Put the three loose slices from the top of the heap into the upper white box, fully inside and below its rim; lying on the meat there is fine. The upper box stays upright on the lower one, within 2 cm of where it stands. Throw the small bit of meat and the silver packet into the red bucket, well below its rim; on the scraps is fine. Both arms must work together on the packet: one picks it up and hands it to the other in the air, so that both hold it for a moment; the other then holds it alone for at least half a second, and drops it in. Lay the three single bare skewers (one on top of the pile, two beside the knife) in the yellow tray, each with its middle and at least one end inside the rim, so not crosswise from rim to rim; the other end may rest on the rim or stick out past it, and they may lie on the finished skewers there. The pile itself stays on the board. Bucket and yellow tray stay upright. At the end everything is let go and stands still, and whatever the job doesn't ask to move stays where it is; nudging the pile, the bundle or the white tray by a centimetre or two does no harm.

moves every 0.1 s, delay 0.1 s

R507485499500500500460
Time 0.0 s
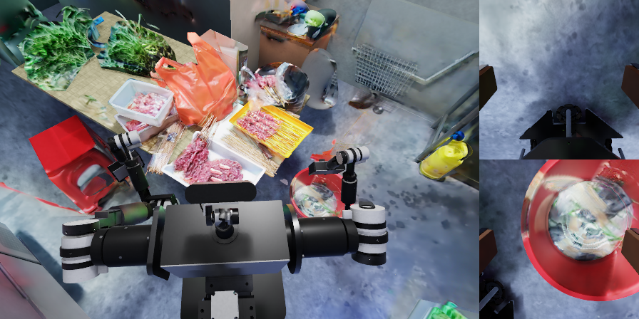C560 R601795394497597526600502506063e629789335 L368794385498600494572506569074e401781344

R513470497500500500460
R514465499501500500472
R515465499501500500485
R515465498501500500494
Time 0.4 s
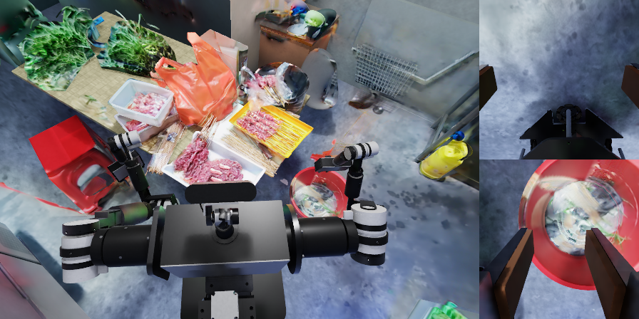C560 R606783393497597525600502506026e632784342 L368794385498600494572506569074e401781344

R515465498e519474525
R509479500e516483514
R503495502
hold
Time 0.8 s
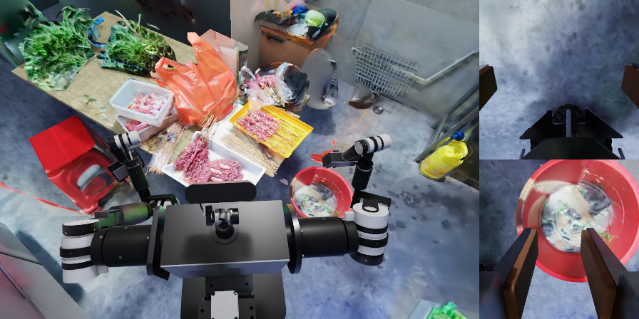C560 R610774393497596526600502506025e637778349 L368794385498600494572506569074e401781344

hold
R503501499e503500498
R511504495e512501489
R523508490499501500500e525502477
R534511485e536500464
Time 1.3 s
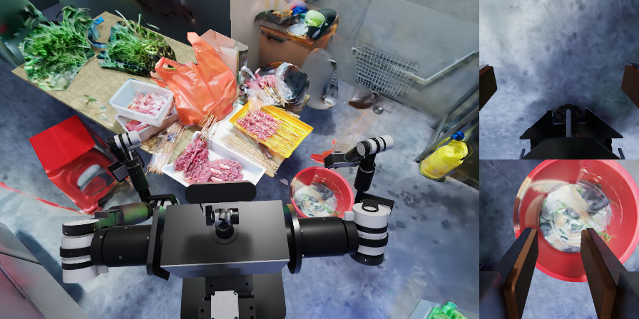C560 R615776391497597526600502505025e643778342 L368794385498600494572506569074e401781344

R542511480500502499500e546497452
R547508474500501498500e552489443
R551503468500500497500e556479436
R550496465499500496500e557467433
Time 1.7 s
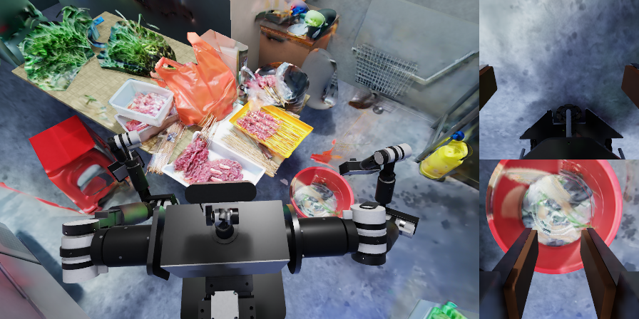C560 R638778380499596527600500505025e668769318 L368794385498600494572506569074e401781344

R544487464499498497500e556454433
R537478465499497496500e551441436
R529471467498496495500e546428444
R517466472497493497500e539418453
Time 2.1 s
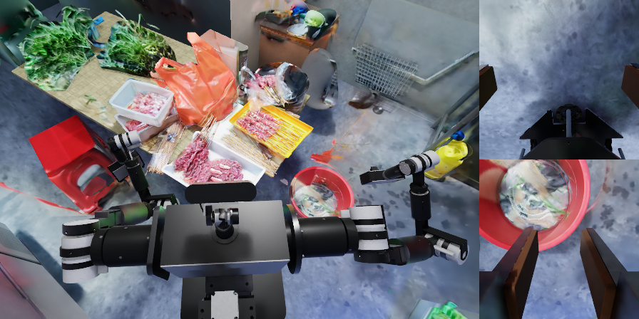C560 R652767366501597526599495512025e689743295 L368794385498600494572506569074e401781344

R505464477496491497500e530413465
R492462482496490498500e522410479
R482466487495490499500e513414492
R474471490494490500500e506419504
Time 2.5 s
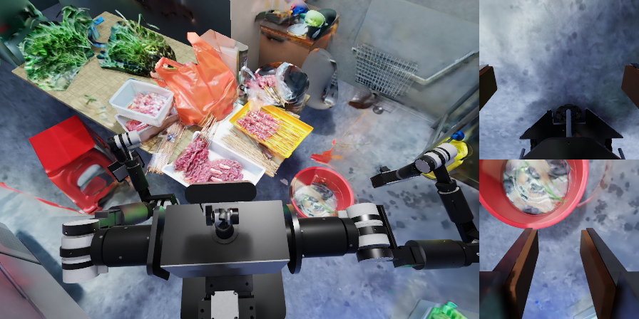C560 R648753360500598522597495525025e698712287 L368794385498600494572506569074e401781344

R469477492493491501500e501427512
R471480495494492500500e496439516
R473487495494493501500e494453517
R479492497496495501500e495467513
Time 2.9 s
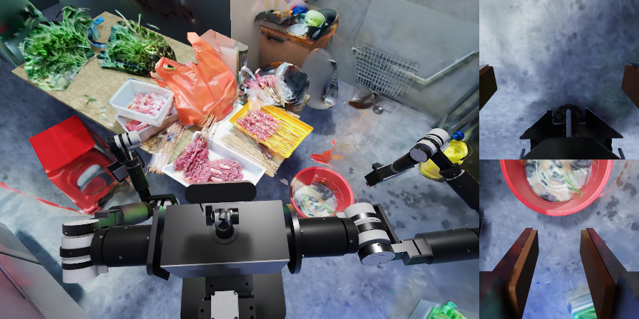C560 R634744357495599511592500539024e698685291 L368794385498600494572506569074e401781344

R487495498498497500500e496481509
R496498499e499494503
hold
hold
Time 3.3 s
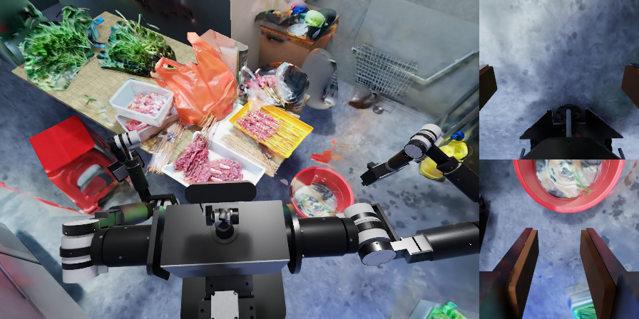C560 R631743356495599510592500540024e696679294 L368794385498600494572506569074e401781344

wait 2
R500498503e499497502
R499491511501501498500e496484509
R496483522503500495500e491468520
R489476532504498493500e484457532
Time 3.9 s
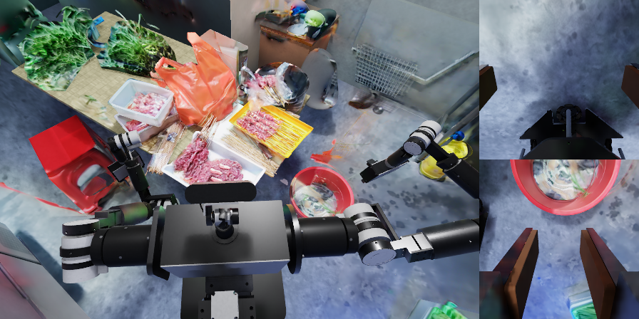C560 R630738364500599514591494540024e692669302 L368794385498600494572506569074e401781344

R478473541505497492500e476449545
R463474547506495493500e467448557
R444478550505491494500e457451568
R424486549504488496500e447459578
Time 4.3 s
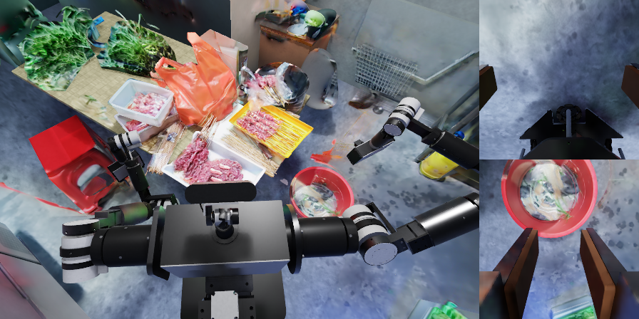C560 R613728381507597522587484546024e678653322 L368794385498600494572506569074e401781344

R408496540503486499500e440472581
R395505528501484503500e435486579
R388512514499484505500e432498575
R388516500497485507500e432508568
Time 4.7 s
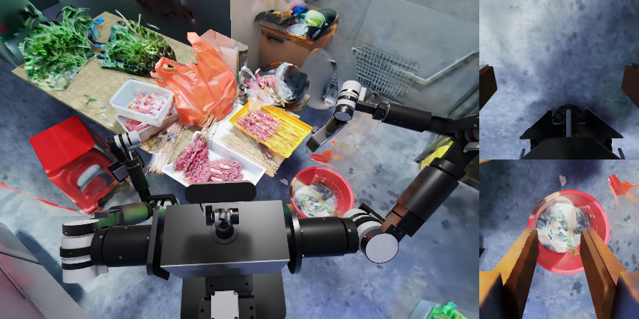C560 R562729392495597525574487566024e648645355 L368794385498600494572506569074e401781344

R398517488495486508500e438515556
R414515481494488508500e447517543
R436511480495491506500e460515530
R462507486497495504500e476510517
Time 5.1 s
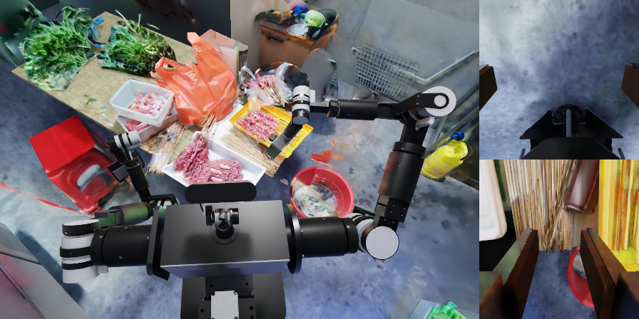C560 R529734384482597516563499577024e628649372 L368794385498600494572506569074e401781344

R487503495e492504506
hold
hold
hold
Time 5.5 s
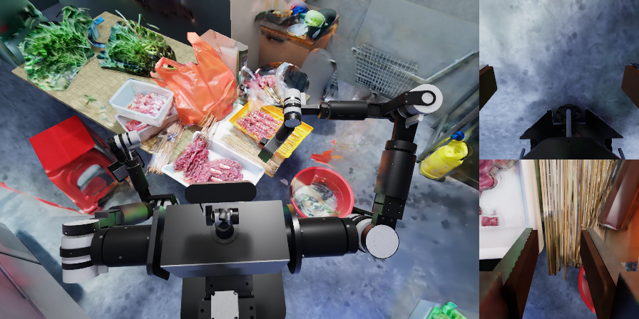C560 R527735384482597515563500578024e621652376 L368794385498600494572506569074e401781344

hold
R497503505499500498500e493502504
R489513516497500495500e477510514
R480525525494500493500e461521523
R475535527492500491500e450530527
R474538523491500491500e447533524
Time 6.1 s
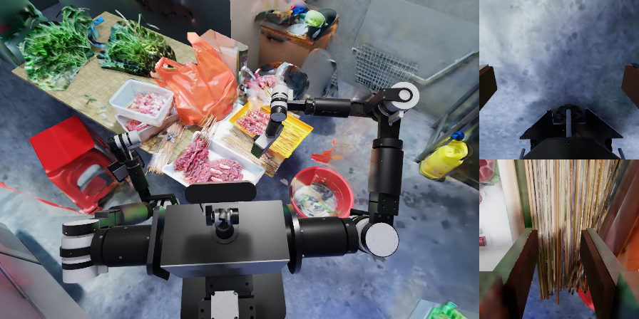C560 R520744393492599508563499578024e610658381 L368794385498600494572506569074e401781344

R478534515492500492500e454530517
R485523507495499495500e470520510
R494510502e488508503
hold
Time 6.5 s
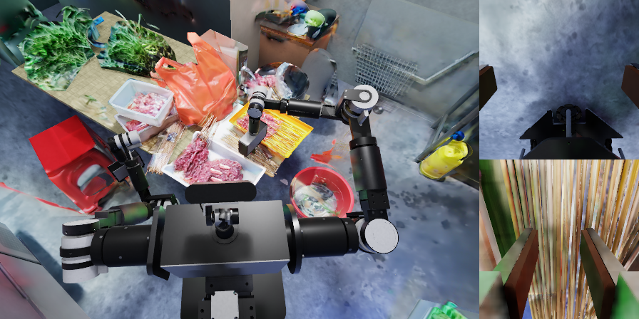C560 R513754397500600500563500578024e596667386 L368794385498600494572506569074e401781344

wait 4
R500501500
R500502500
hold
R500502500
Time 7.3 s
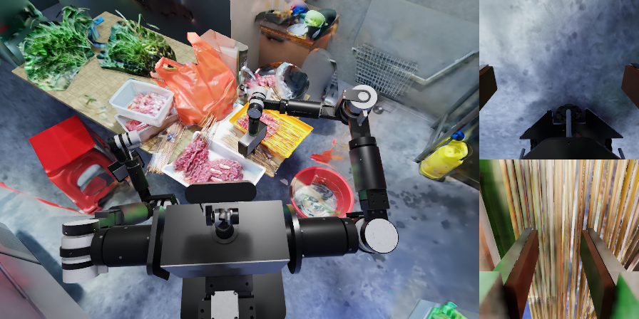C560 R513755397500600500563500578024e595668386 L368794385498600494572506569074e401781344

R500502500
R500502500
R500502500
R500502500
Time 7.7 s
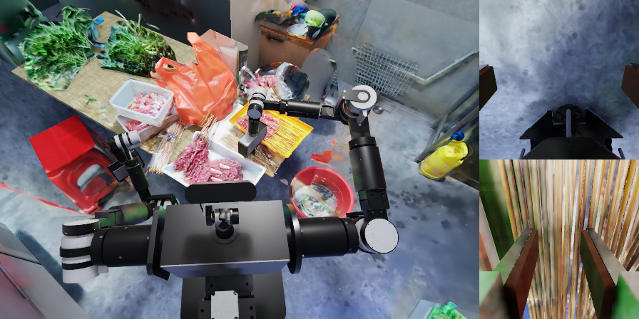C560 R513755397500600500563500578024e595668386 L368794385498600494572506569074e401781344

R500502500
R500502500
R500502500
R500502500
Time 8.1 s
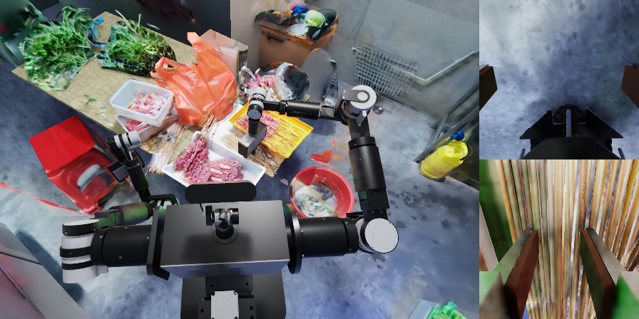C560 R513756397500600500563500578024e595668386 L368794385498600494572506569074e401781344

R500502500
hold
R500502500
R500502500
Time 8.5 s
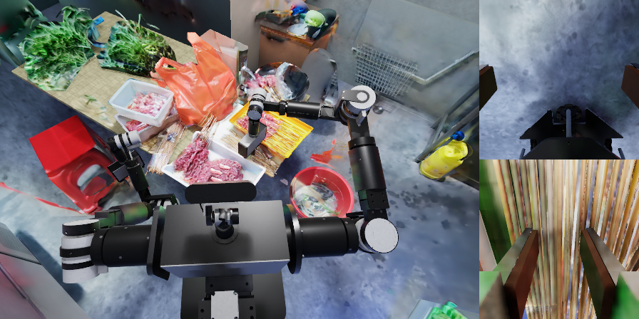C560 R513757397500600500563500578024e595669387 L368794385498600494572506569074e401781344

R500502500
hold
R500501500
R500502500
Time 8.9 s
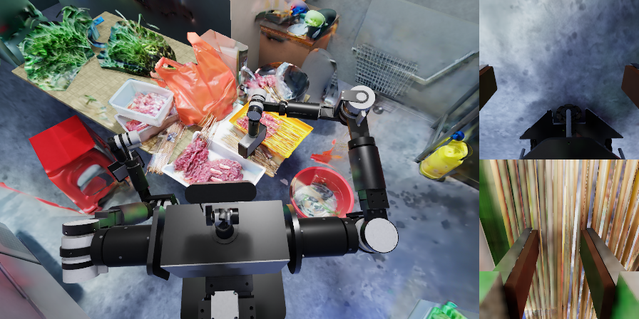C560 R513758397500600500563500578024e595669387 L368794385498600494572506569074e401781344

R500502500
R500500500
hold
R500499500
R500498500
R500498500
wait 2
R500500500
R500500500500500500495
R500500500500500500495
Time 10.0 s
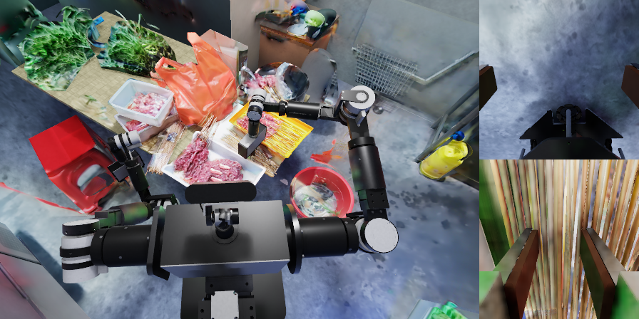C560 R513758397500600500563500578021e595669387 L368794385498600494572506569074e401781344

R500500500500500500492
R500500500500500500492
R500500500500500500493
R500500500500500500494
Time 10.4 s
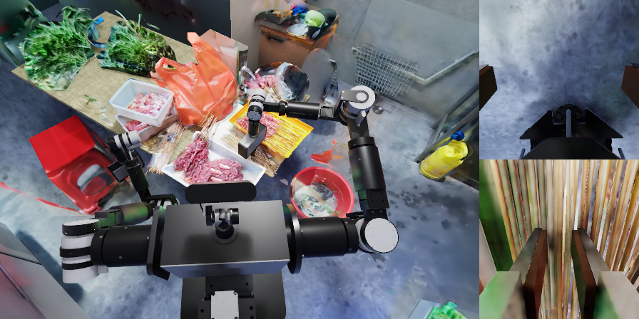C560 R513758397500600500563500578011e595669387 L368794385498600494572506569074e401781344

R500500500500500500495
R500500500500500500495
R500500500500500500495
hold
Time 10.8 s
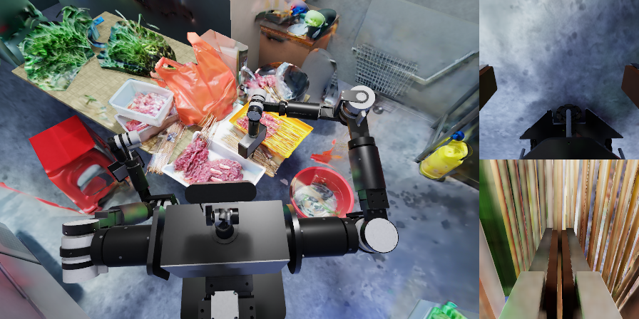C560 R513758397500600500563500578001e595669386 L368794385498600494572506569074e401781344

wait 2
R500500500500500500506
R501488501
R501476501
R502462503
R505450506
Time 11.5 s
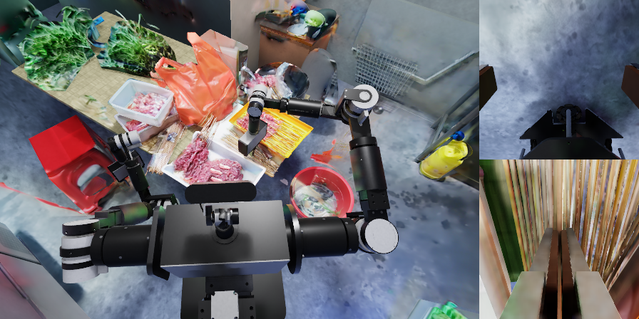C560 R514748398500600500563500578002e596664385 L368794385498600494572506569074e401781344

R512451515500501500500
R518457521
R510476512
R501495503
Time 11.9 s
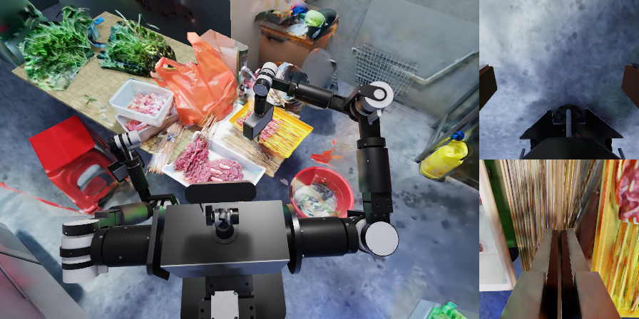C560 R519731404500600500563500577001e599658382 L368794385498600494572506569074e401781344

hold
hold
hold
hold
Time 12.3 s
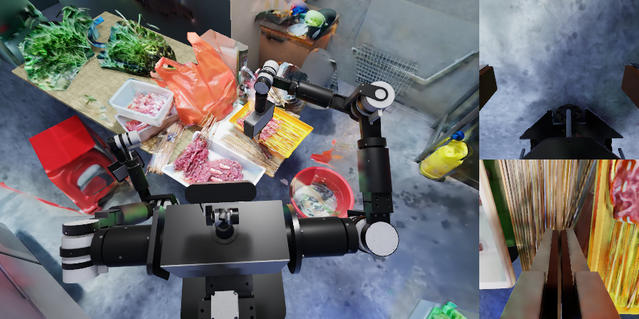C560 R519731404500600500563500577002e599657382 L368794385498600494572506569074e401781344

hold
R503500505
R506501510501501500500
R508502512
R508501512
R507501511
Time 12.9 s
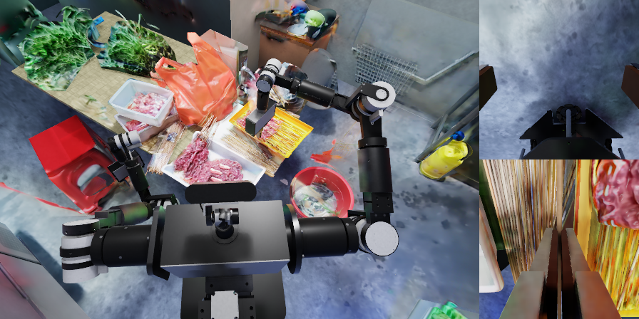C560 R521731409500600500564500577002e600658382 L368794385498600494572506569074e401781344

R504501506
R504503506
R506505510
R507506511
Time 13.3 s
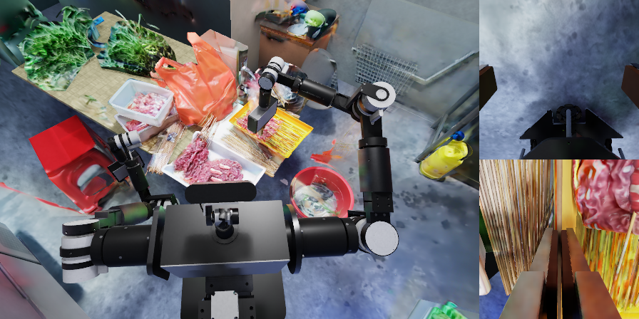C560 R524733413500600500564499577002e602660383 L368794385498600494572506569074e401781344

R507506511
R506505511
R505508508
R504512505
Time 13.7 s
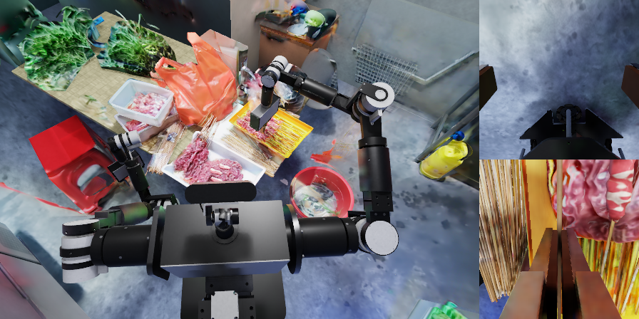C560 R526736417500600500564500577002e603662384 L368794385498600494572506569074e401781344

R503513504
R503513504
R503512504
R502507502
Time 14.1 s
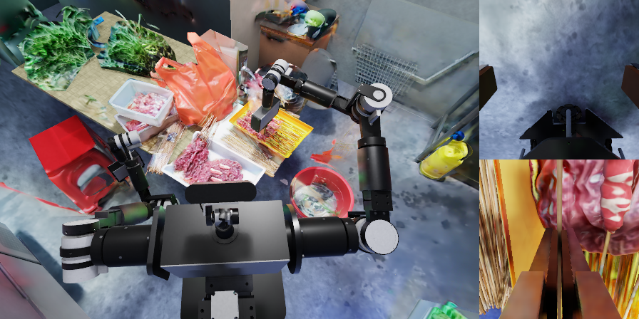C560 R527741419500600500564500577002e603664385 L368794385498600494572506569074e401781344

R500504500
R500505500
R500503500500501501516
R500501500500501501516
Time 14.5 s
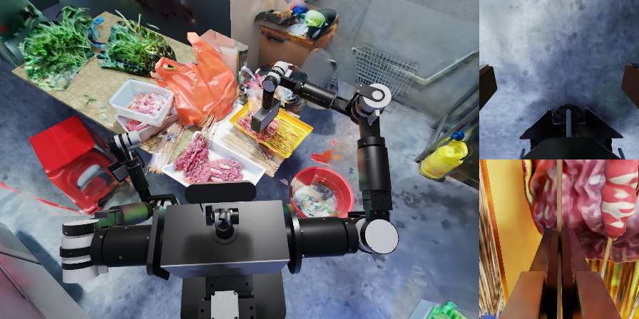C560 R527742419500600500564500577011e604665385 L368794385498600494572506569074e401781344

R500500500500500500506
hold
hold
hold
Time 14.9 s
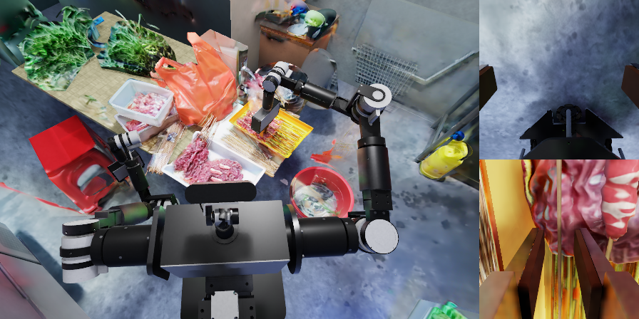C560 R527742419500600500564500577017e604665385 L368794385498600494572506569074e401781344

R501494499500501500500
R501487497
R502480490500503500500
R503476483500504500500
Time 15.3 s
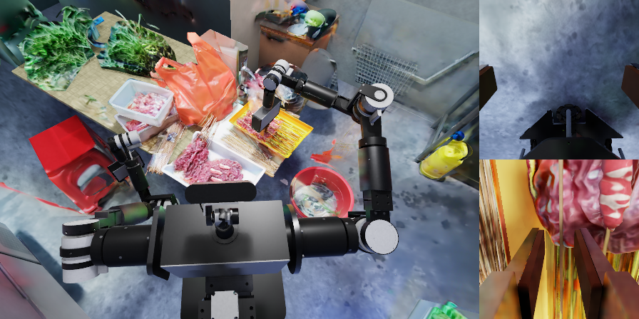C560 R528736415500600500567500574017e605662384 L368794385498600494572506569074e401781344

R502485490
R500497499
hold
hold
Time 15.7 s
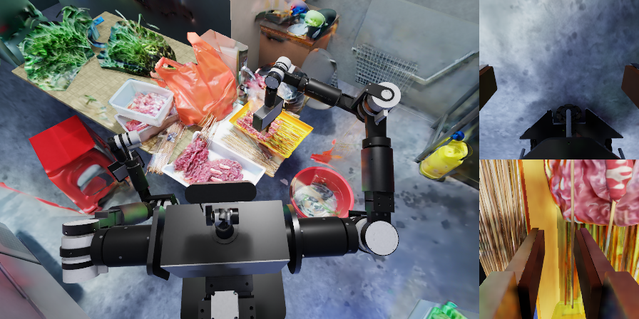C560 R528734414500600500567500574017e607657381 L368794385498600494572506569074e401781344

R499499493501501500500e502492496
R498498475502505500500e505473486
R503500455502509500500e508455473
R512504443500513499500e510448465
R520507447498515499500e508454464
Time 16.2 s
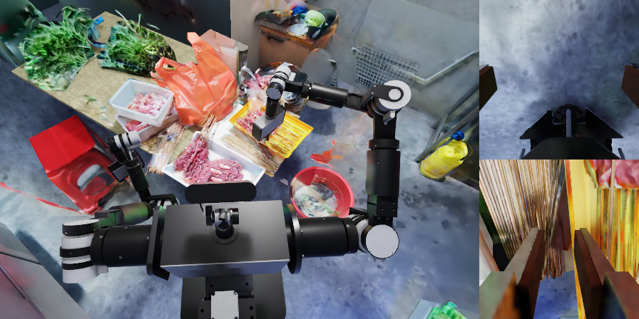C560 R531735393499600501579500562017e609644373 L368794385498600494572506569074e401781344

R517506466498511499500e506470475
R508502487500505499500e501489490
R502500498
hold
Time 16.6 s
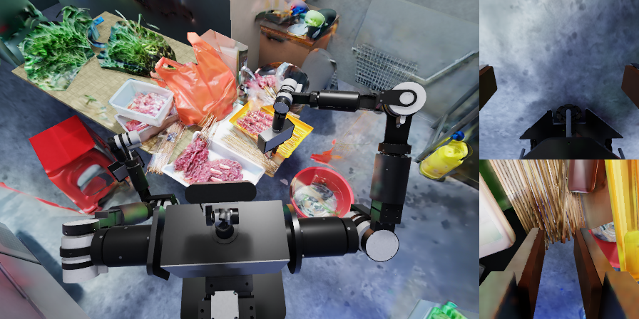C560 R534736388500600500583500556017e611636366 L368794385498600494572506569074e401781344

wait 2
R500506500
R500512500
R501514500
R501514500
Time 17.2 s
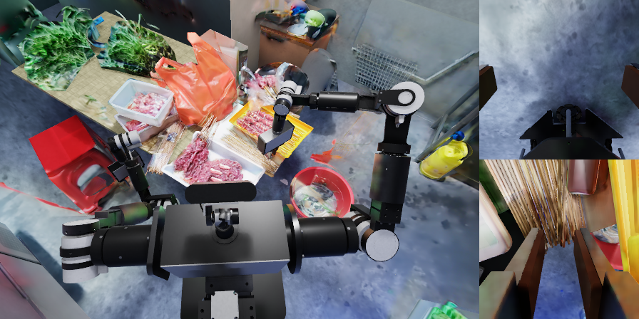C560 R535741388500600501583500556017e611638368 L368794385498600494572506569074e401781344

R501511500
R501511500
R500513500
R500514499
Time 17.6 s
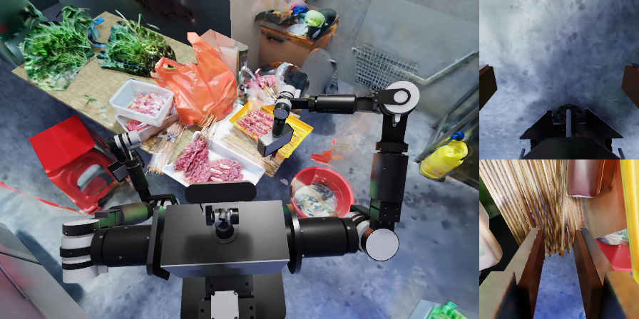C560 R535746388500600501583500556017e611640369 L368794385498600494572506569074e401781344

R501514499
R501511500
R501511500
R500513500
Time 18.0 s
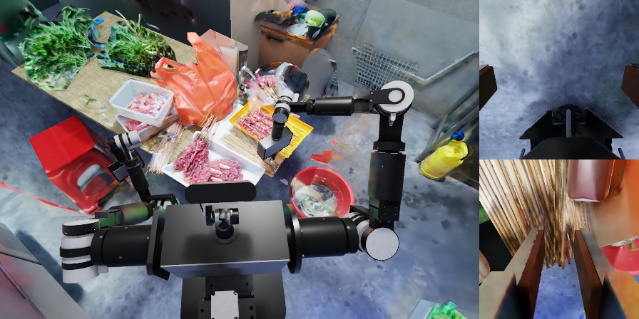C560 R535752388500600501583500556017e610642371 L368794385498600494572506569074e401781344

R500514499
R501514499
R501511500
R500507500
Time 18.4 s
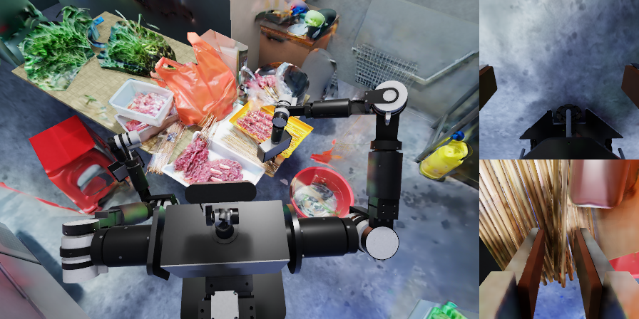C560 R535756388500600500583500556017e609643373 L368794385498600494572506569074e401781344

R500506500
R500504500499500499483
R500501499499500499482
hold
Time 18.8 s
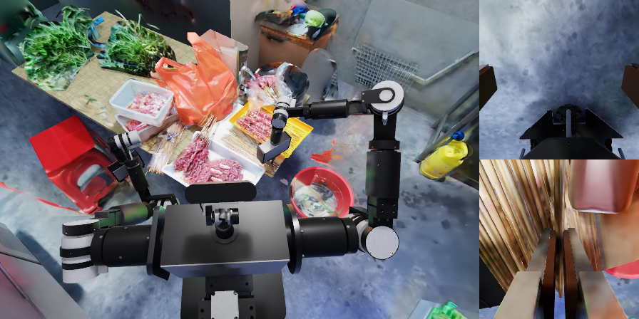C560 R535758388501600500583500556004e608644374 L368794385498600494572506569074e401781344

hold
hold
R503499495500498500497
R506499490500496500497
R506498490500496500497
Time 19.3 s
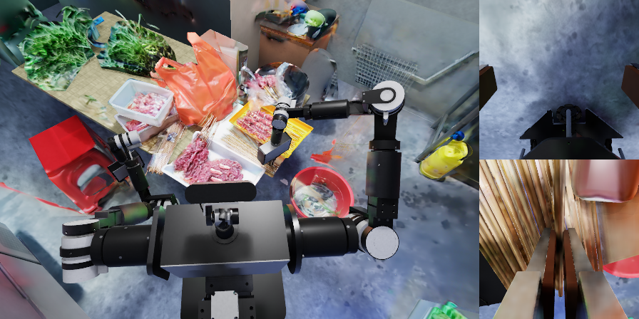C560 R537758385501600500581500559004e610644373 L368794385498600494572506569074e401781344

R506495490500492500497
R507492490500487501497
R505481494500486501497
R502472497500487500497
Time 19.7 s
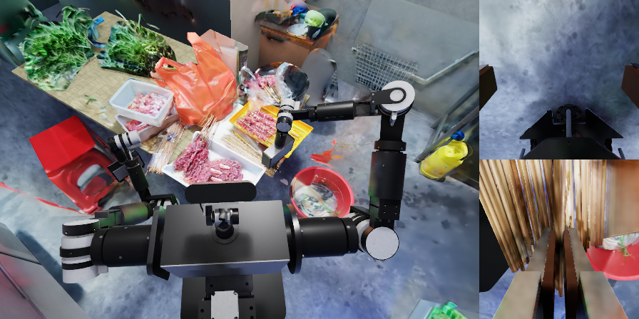C560 R539751382500600499568500573004e614641370 L368794385498600494572506569074e401781344

R502464501500493500497
R503458504500497500497
R508460511
R513463517501499501497
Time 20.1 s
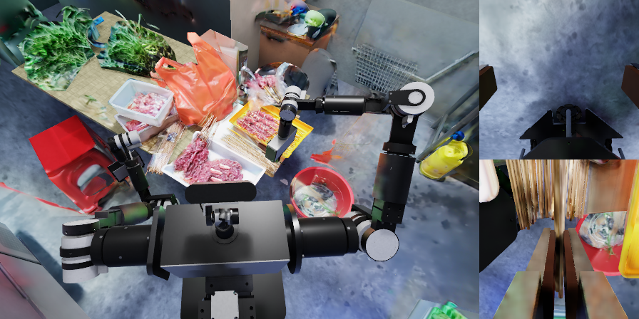C560 R542735385501600499564500577004e619638366 L368794385498600494572506569074e401781344

R507480510
R501495503
hold
hold
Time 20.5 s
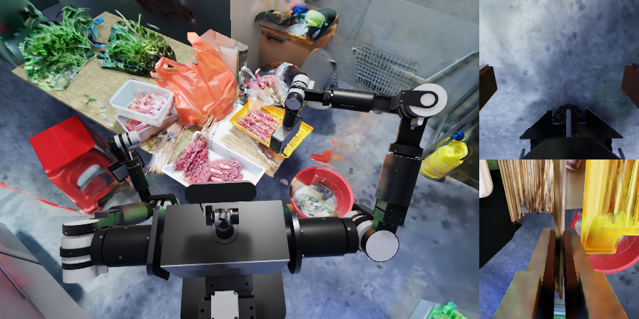C560 R543731386500600500564500577004e622637364 L368794385498600494572506569074e401781344

hold
R505500503
R510501507
R512501508
R512501508
R511501508
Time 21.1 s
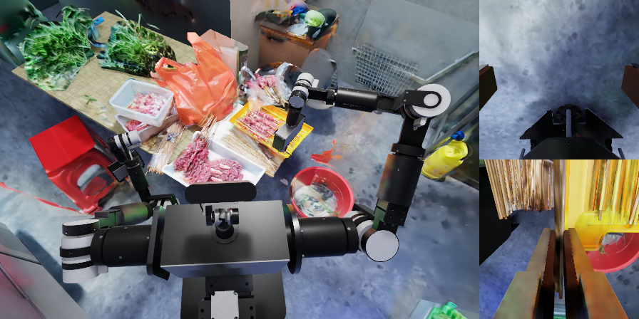C560 R548732390500600500564500577004e625638364 L368794385498600494572506569074e401781344

R507501505
R507502505
R510503507
R511504508
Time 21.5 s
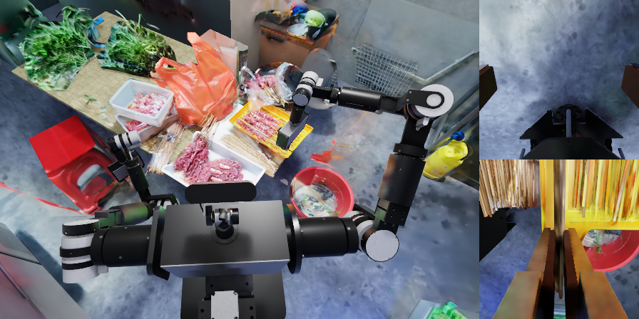C560 R551732393500600500564500577004e628639364 L368794385498600494572506569074e401781344

R511504508
R511504507
R507503505
R505506504
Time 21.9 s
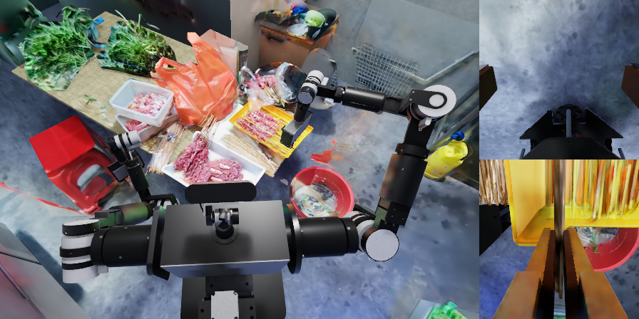C560 R555734396500600500564500577004e631641365 L368794385498600494572506569074e401781344

R506510504
R507512504
R506512504
R506512504
